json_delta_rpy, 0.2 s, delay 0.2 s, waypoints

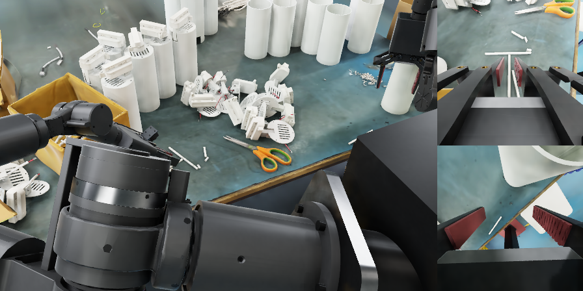R 444 -440 119, -4 0 -100, -69 -72 3, 86. L 531 215 34, 21 -60 -77, -94 -33 0, 21. Camera -212 421 817, 65 -30 -69, -42 -91 0

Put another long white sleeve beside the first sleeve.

{"right": {"position": {"x": 0.2, "y": 0.0, "z": 0.1}, "rotation": {"roll": -0.1, "pitch": 0.0, "yaw": 0.0}}, "left": {"position": {"x": 2.8, "y": -13.5, "z": -13.5}, "rotation": {"roll": 0.4, "pitch": 0.3, "yaw": 0.3}, "grip": 0.26}}
